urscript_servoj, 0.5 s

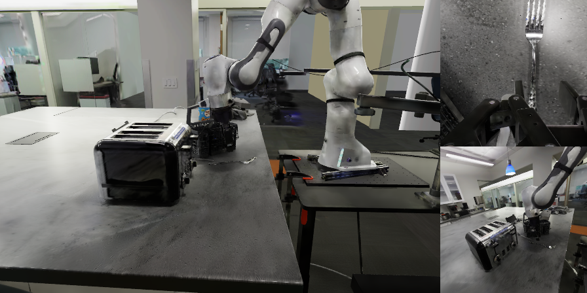R joints 5 9 4 -136 -1 134 1, 449 75 68, -19 -3 -98, -13 99 0, 42. Camera 454 1130 415, 3 -95 -31, -100 -3 0
servoj([0.0908, 0.1578, 0.0695, -2.3692, -0.0177, 2.3360, 0.0231])
rq_move(133)

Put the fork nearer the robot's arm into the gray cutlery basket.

servoj([0.0907, 0.2168, 0.0659, -2.3676, -0.0218, 2.3950, 0.0257])
rq_move(132)
